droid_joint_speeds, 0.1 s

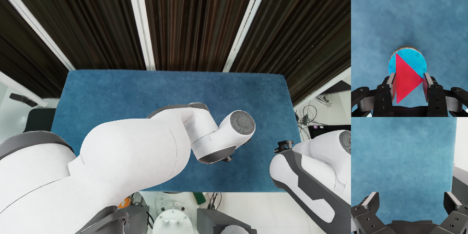R joints -12 -20 -17 -167 -11 147 24, 301 -401 132, 0 0 -100, -100 -3 0, 85. L joints -20 23 -29 -126 18 143 -50, 354 -170 86, -2 1 -100, -84 -54 1, 34. Camera 189 -6 869, 36 1 -93, 4 -100 0

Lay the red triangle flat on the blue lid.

[0.00, 0.00, 0.00, 0.00, 0.00, 0.00, 0.00, 0.00, 0.00, -0.01, 0.00, -0.01, 0.00, 0.00, 0.00, 1.00]
